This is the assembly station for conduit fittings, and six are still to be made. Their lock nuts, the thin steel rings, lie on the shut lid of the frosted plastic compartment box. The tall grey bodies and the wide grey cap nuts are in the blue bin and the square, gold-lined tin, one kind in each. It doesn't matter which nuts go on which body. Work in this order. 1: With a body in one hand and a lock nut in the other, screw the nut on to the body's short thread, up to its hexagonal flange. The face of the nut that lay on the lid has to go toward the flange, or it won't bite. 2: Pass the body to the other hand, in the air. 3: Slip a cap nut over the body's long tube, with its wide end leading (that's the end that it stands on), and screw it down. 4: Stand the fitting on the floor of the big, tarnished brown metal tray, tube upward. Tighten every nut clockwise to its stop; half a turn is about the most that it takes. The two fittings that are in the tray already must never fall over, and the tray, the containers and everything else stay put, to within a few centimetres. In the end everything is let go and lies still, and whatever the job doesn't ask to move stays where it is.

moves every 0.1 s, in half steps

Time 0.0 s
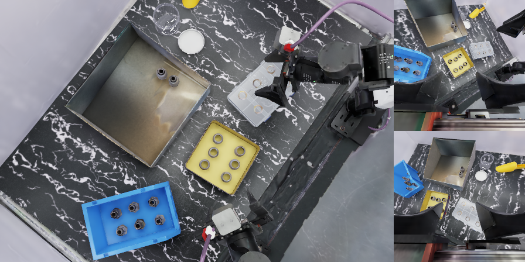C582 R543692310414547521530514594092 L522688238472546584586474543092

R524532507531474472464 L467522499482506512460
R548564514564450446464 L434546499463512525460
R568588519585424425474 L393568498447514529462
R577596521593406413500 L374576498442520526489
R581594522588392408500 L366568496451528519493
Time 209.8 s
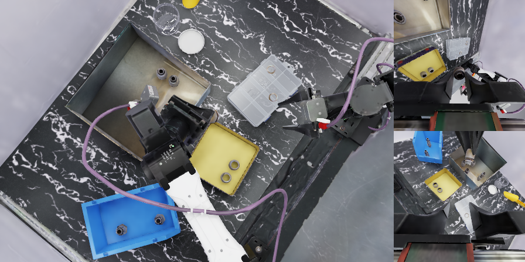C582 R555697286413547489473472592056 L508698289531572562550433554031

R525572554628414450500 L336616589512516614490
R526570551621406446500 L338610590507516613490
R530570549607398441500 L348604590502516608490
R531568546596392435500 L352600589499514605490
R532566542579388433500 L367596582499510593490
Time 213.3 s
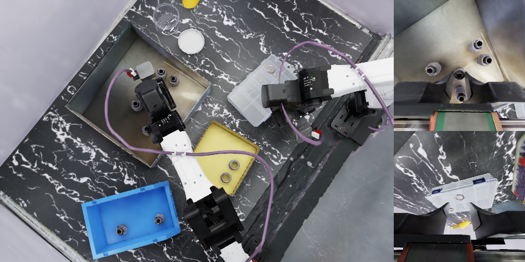C582 R564739307500600500411501455056 L475746310476575561591494542031

L512530483490500494520
L514530478488500492520
L519508467486500491519
L521478458486500491500
L524436453486504493500
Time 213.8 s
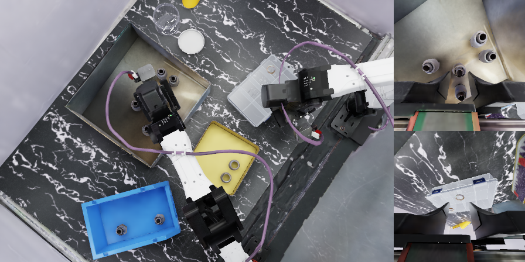C582 R564739307500600500411500455056 L476750307479579557590494542049

L524398451491506496500
L515374423488516503491
L505358398487524507491
L496368366483530508493
L493396335477532505500
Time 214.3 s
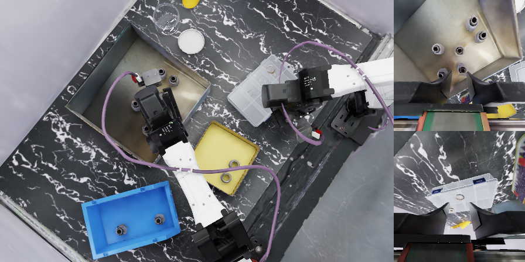C582 R564739307500600500411501455056 L479733294482584552595500532041

L493430309470530503500
L500448301467530499500
L508454303470530496500
L511452307474530496500
R497502503500506500500 L514462310478526493500
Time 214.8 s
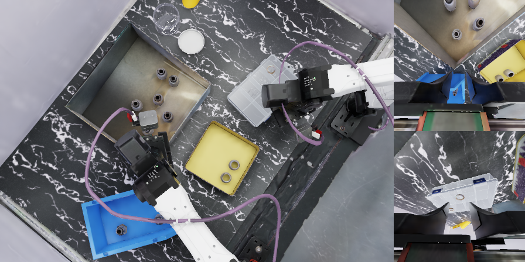C582 R564739307500600500411501455056 L475725260487591539598506519041

R493506504500512502500 L518474311479524490500
R493508504500510502500 L522498319480520484500
R490512502500506502500 L526516326481516478500
R488520501 L522532345484508477500
R488526501 L520542364489502478500
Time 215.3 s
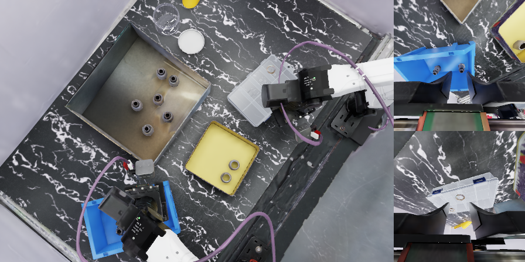C582 R565739307500600500409500457056 L473727228495596528599501514041

R490530500 L520546415496498484500
R490532500 L517546459502498491500
R492528502 L520534489505500493500
R494526501500504500500 L520524497505500495500
R492520502 L516508500505500495500
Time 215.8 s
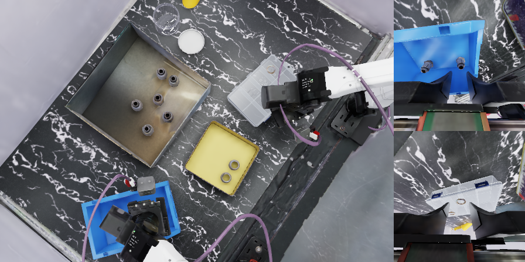C582 R565743307500600500409500458056 L475737219499597524599497516041

R492514502 L516502500505500495500
R490512500 L515496501505500495500
R492512500 L515494501505500495500
R492512500 L516494500505500493500
R492512500 L516494498505500493500
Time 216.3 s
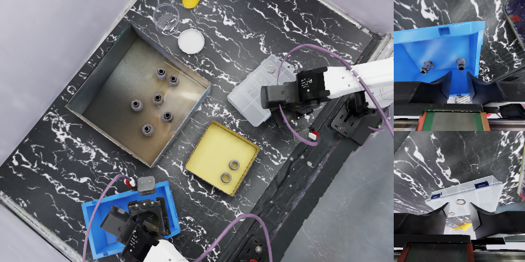C582 R565744307500600500409500458056 L475737219499597525599497516041

R494510499 L516494498503500493500
R496506501 L516494496
R496502501 L514496497
L509496496
L505496497
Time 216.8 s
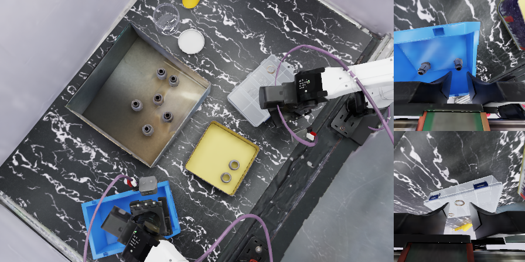C582 R564744307500600500409500459056 L477737220502597526599494515041

hold
hold
hold
hold
R500502500500498498486 L496504499500502498500
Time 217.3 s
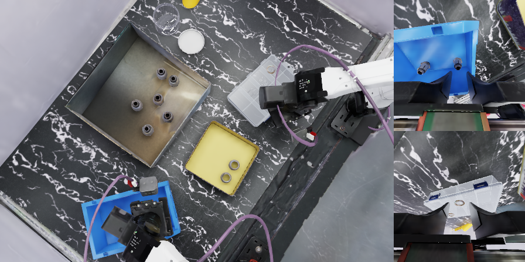C582 R564744307500600500409500459055 L477737220502597526599494515041

R500502500500498498486 L494510499499506494500
R502502500500498498482 L490516500499504496500
R504502499500498498491 L484524504500502498500
R506500499500500498487 L481534506
R506502499499500496492 L483544506
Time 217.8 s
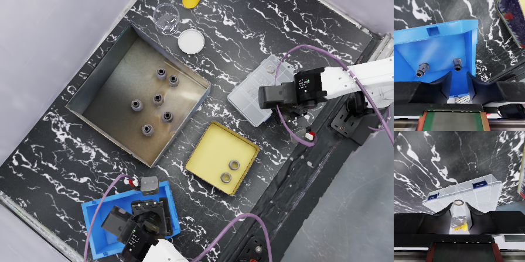C582 R563744308499600501409499459031 L477739220504597525599493513041

R506502499499498496487 L487552505
R508500498499498496492 L490556502
R508500498499498496474 L492548502
R508502498499500496475 L494542501500498498500
R508500498499500496475 L492530502
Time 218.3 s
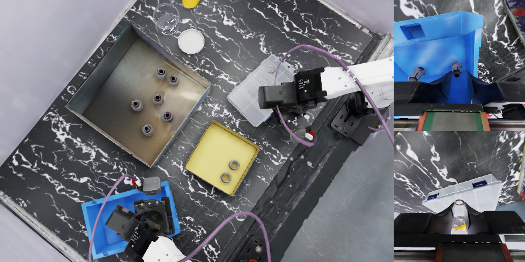C582 R563744308499600501409499459026 L478745219505597525599492513041

R508502498 L490522502
R508502498 L490518502
R508502498 L492516502
R508500498 L492516502
R508502498 L492516502
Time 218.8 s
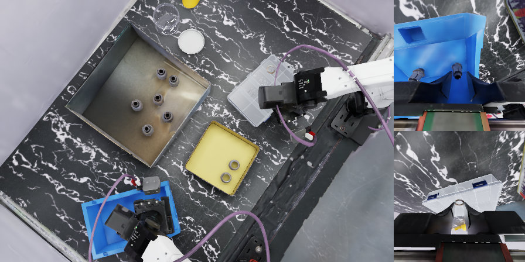C582 R563744308499600501409499459026 L478746219505597525599491513041

R508502498 L494514501
R508500498 L496510501
R508500498 L496502501
R508500498
R508502498
